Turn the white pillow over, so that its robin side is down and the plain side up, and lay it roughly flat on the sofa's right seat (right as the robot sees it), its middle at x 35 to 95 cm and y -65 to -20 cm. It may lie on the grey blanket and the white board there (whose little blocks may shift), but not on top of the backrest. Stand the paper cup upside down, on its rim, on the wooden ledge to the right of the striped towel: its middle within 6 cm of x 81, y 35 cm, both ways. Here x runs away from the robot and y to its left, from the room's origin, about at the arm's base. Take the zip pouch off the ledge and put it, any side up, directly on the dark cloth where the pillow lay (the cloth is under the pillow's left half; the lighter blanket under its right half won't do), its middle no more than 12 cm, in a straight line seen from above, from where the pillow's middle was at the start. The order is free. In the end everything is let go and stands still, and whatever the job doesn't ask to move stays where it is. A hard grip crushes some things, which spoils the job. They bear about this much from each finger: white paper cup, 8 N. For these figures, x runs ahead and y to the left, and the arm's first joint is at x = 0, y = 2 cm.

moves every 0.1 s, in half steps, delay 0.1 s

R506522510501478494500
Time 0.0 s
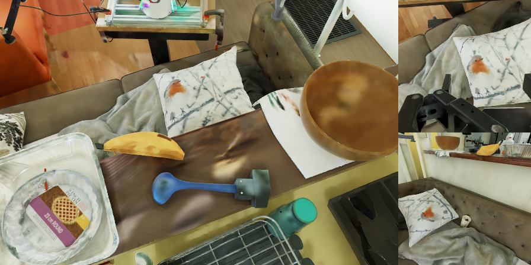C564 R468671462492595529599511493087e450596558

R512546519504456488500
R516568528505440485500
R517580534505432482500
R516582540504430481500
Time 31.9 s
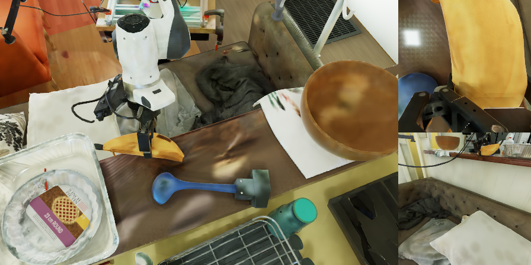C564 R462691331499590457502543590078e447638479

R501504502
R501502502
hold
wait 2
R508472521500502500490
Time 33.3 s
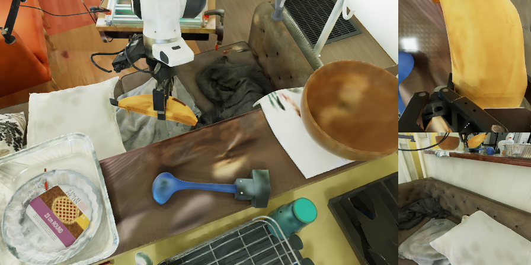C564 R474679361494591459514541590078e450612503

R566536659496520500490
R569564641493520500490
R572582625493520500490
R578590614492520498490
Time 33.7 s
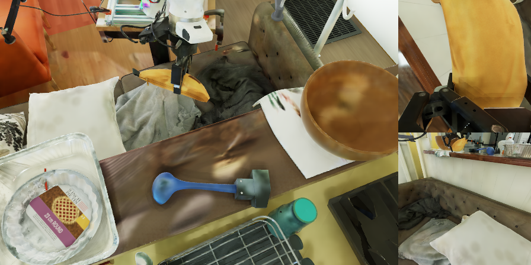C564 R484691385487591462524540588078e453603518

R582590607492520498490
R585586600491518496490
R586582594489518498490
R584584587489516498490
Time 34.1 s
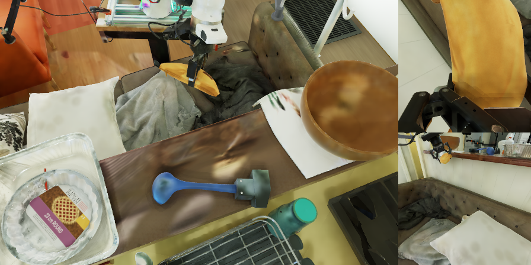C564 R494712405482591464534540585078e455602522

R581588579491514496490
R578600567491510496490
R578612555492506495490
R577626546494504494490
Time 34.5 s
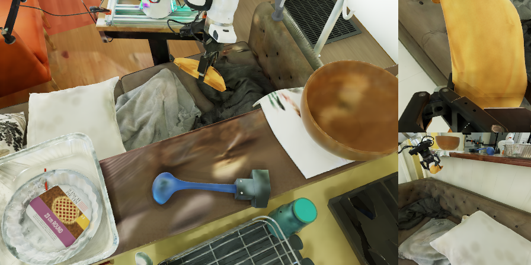C564 R501728421478591463539542582078e458602522

R579636538494502494490
R580642532494500494490
R580646529494500494490
R582648528496500493490
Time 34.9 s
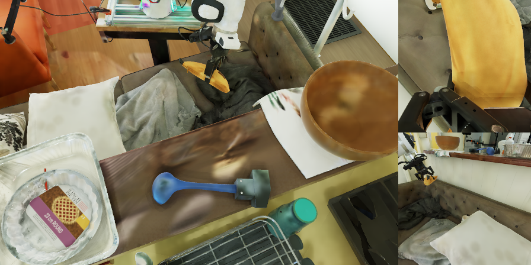C564 R507751434478590463540543581078e463608512

R583650526496500493490
R588652520494500494490e590604419
R591654516492500495490e599616425
R589658510492500495490
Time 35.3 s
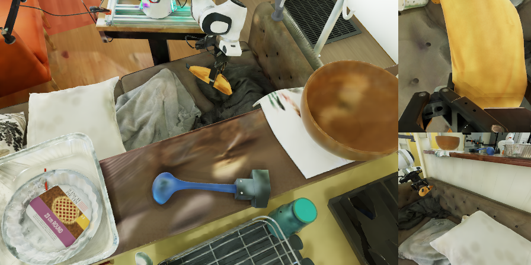C564 R512774447478591465541542581078e472619501

R589660505492500495490
R577658491492500495490
R569656478492500495490
R557646463491500496490
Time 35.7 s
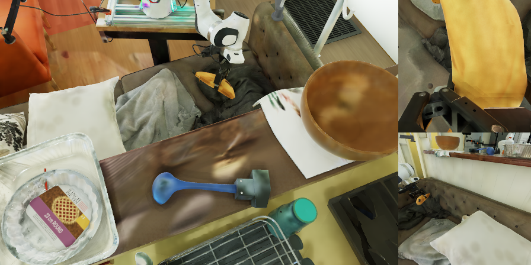C564 R518799457478591465542541581078e485636493

R551636453491498496490
R548618448491498496490
R548602448491498496490
R547582451491498496490
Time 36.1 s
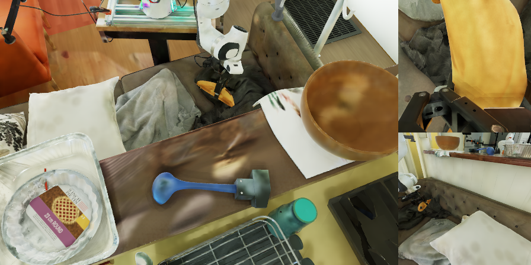C564 R519815457478591466542541581078e490650488

R548568455491498496490
R546546457491498496490
R544528458491498496490
R542514459491498496490
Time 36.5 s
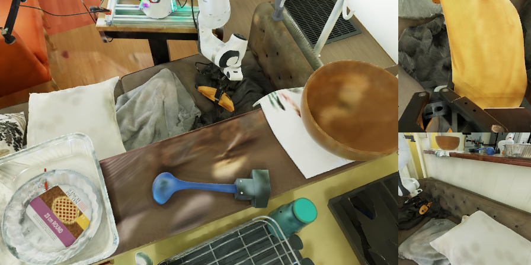C564 R520824456478591466542541581078e492659486

R539506461491498496490
R537504462491498496490
R533504467492498498490
R523504473494498499490
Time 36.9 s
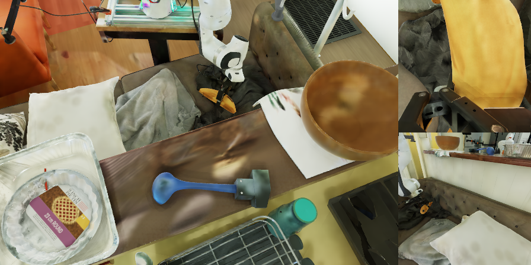C564 R523825453479591463542542580078e493661486

R513502483
R502502492
R496500498
R496498500
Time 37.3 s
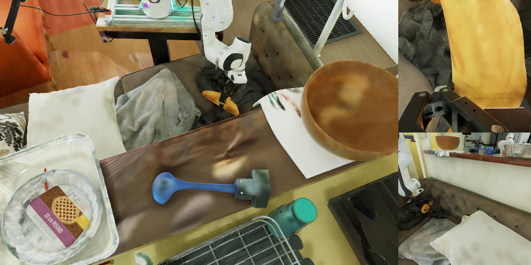C564 R525826451480590462542543580078e494663486

R497496502
R498496501
R498496501
R498496501
R498496501
R498496501
R498496501
R498496501
R498496501500500500514
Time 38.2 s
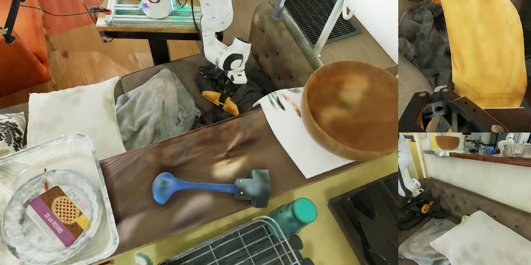C564 R525826451480590462542543580078e494663486

R498496501500500500509
R498496501500500500509
R499496503500500500505
R498496504
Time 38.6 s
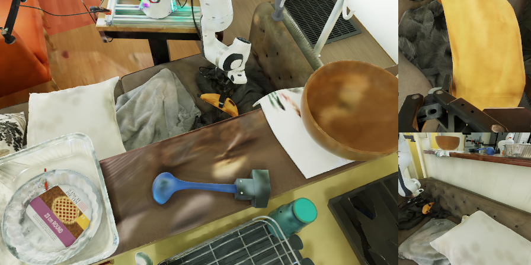C564 R525826451480590462542544580087e494663486

R498498504
R496500505
R498502504
R498504504
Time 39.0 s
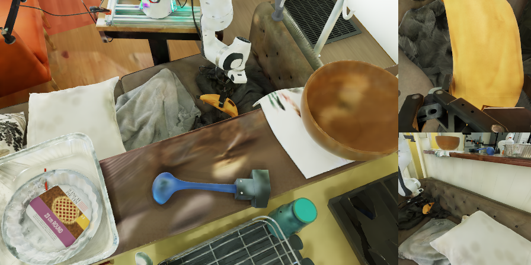C564 R525825451480590461542544580087e493662486

R498504504
R499504503
R508468516
R514430529
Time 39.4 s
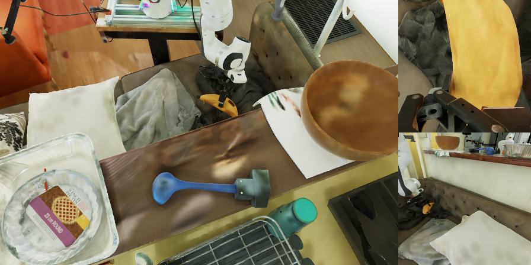C564 R525825451480590462541543580087e493661487

R501406528500490507500
R481392519500482514500
R443402496500468526500
R413416479501456535500
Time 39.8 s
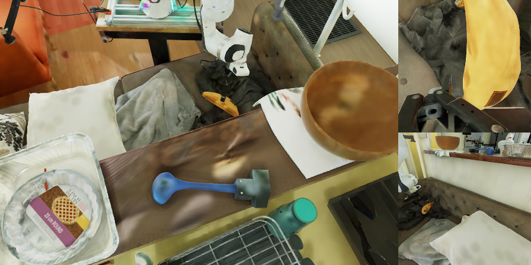C564 R525813453479589459532546583087e492651489

R387434461502446544500
R375446445502438548500
R369452436502432551500
R372454432503430550500
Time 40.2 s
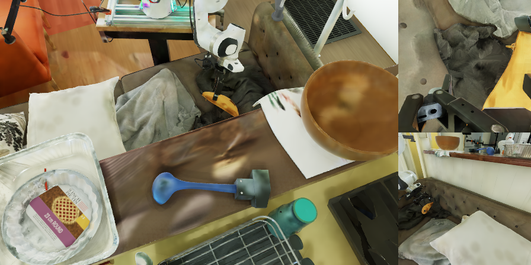C564 R510805447473584453500549587087e489643491

R375460430503430550500
R377464429504432552500
R377480422504436552500
R377496415504438552500
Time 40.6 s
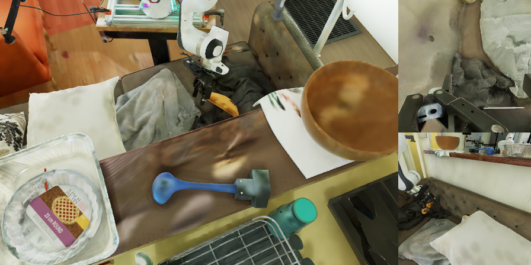C564 R489800437470577444457542580087e485639491

R377522403506442553500
R374546395506446553500
R373570386507450555500e487602442
R375586378507450555500e486622438
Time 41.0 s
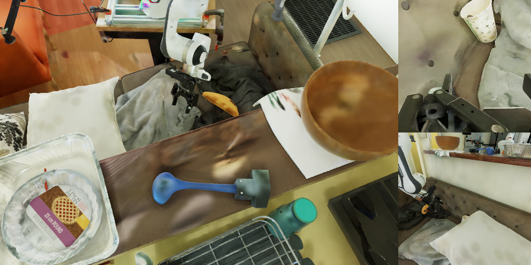C564 R466800422467568435424522561087e482644486

R376596373507450555500
R375598371507450555500
R417580403506464539500
R460560438503478524500
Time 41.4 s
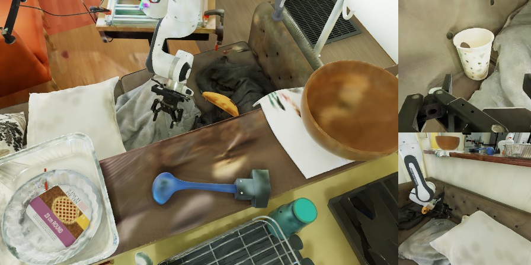C564 R445809406465561429410498543087e479656479

R497542466502488511500
R515526479502492506500
R515516483501494502500
R513514487
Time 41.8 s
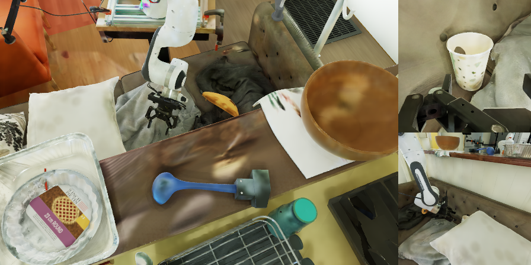C564 R444813403466560428408494539087e478663477

R506512491
R502512496
R497510499
R498506501
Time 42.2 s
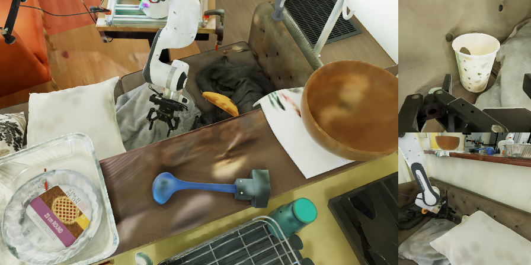C564 R445814402466560427408494537087e479664477

hold
hold
hold
hold
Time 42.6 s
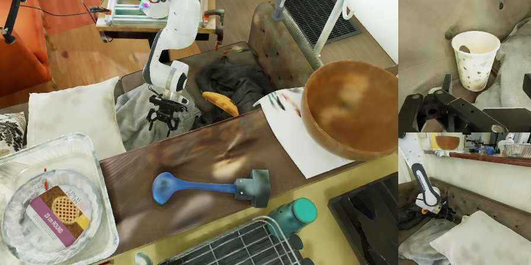C564 R445815402466560428408493537087e479666477

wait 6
R492518484
R485542465501500502500
R480556454
R472576442
R466588436
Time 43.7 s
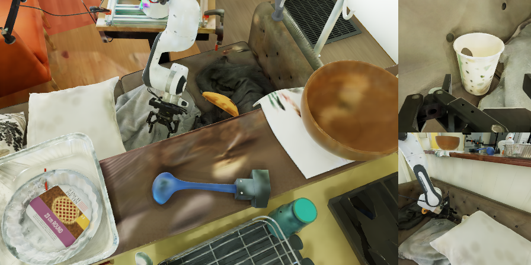C564 R445817398467560428408494538087e478669476

R471582443
R473578446
R476572451
R481564455
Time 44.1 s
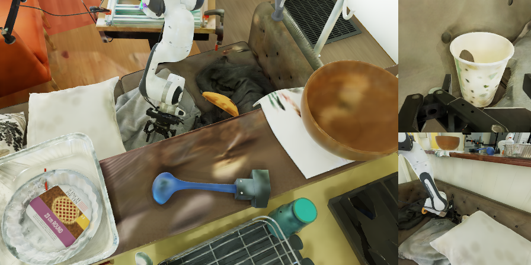C564 R440827390467560428407494537087e473680474

R485552465
R486546471
R487540475
R489538479
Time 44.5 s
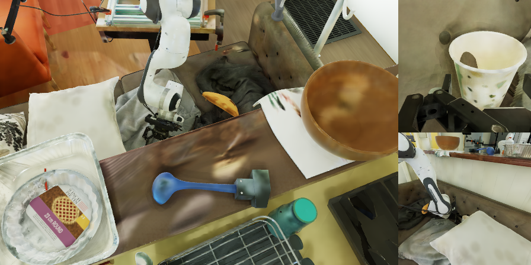C564 R439831386467560427407494537087e470687473

R488534481e458538494
R486534483e458534494
R486532485
R485532484
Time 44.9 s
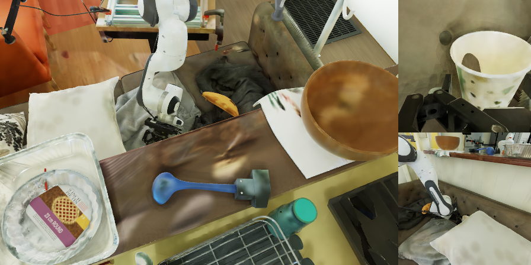C564 R438833383467560427407494537087e467690473

R490528488
R494524494
R496522498
R496518500
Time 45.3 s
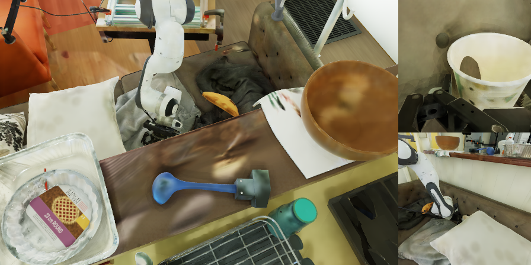C564 R437835381467560427407494537087e465693472

R496518500
R495516503
R494514502
R494510502
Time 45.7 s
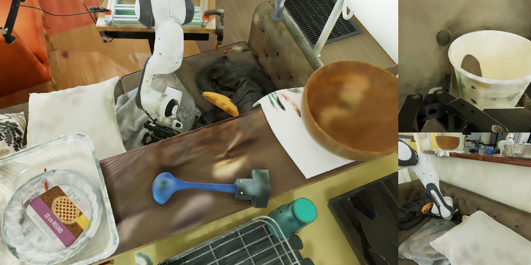C564 R437836381466560428407493537087e464693472

R497506499
hold
hold
R503498501
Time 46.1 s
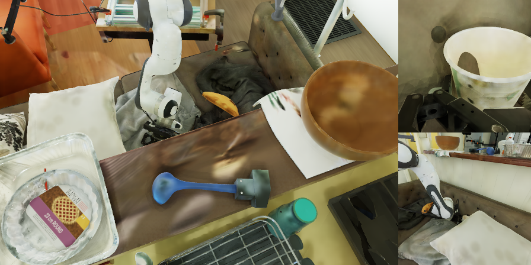C564 R436837381466561428408493538087e463695472

hold
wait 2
R501498502500498500492
R501498502500498500492
R501498502500498500494
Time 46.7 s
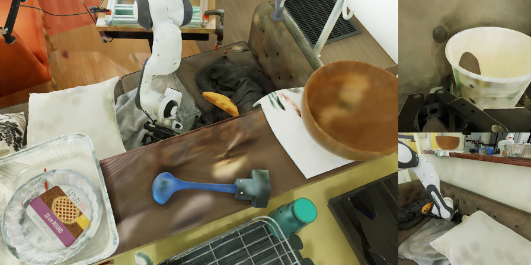C564 R436837381466561428408493538082e463695472

hold
hold
hold
hold
hold
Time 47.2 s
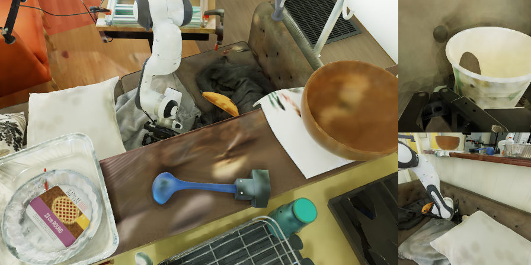C564 R437837381466561428407493537079e463695472

hold
hold
R499490498
R500482496
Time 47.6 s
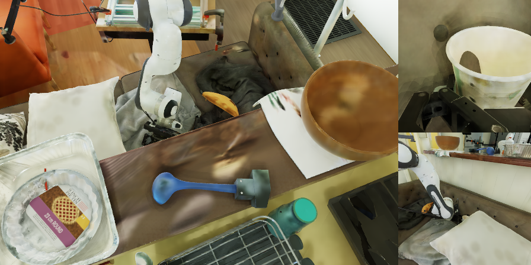C564 R437837381467561428407493537079e463695472

R497472492
R499464491
R498450497489498502500
R498438504482494505500
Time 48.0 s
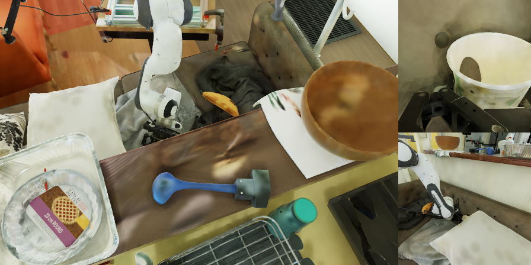C564 R436835380467560427407493536079e464693472

R514412503467490507500e542432502
R531392504455486507500e559430510
R546380501444484509500
R553374502437480509500
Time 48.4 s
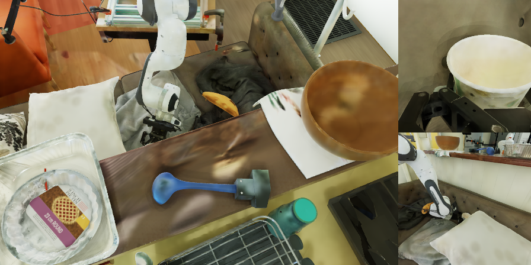C564 R438825379470546417405496532079e469688473

R553376490434480511500
R550380478432478512500
R536388470438480511500
R523398469444484509500
